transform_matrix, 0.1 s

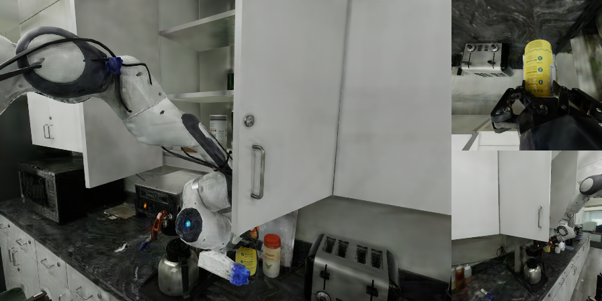R 695 -193 282, 84 11 -53, -13 99 1, 70. Camera 111 -585 688, 76 64 -14, 64 -76 1
matrix: -0.528 -0.125 0.840 0.695 -0.057 0.992 0.112 -0.193 -0.847 0.011 -0.531 0.282; gripper: 0.070

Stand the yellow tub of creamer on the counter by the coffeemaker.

matrix: -0.499 -0.149 0.854 0.691 -0.072 0.989 0.131 -0.195 -0.864 0.004 -0.504 0.239; gripper: 0.030
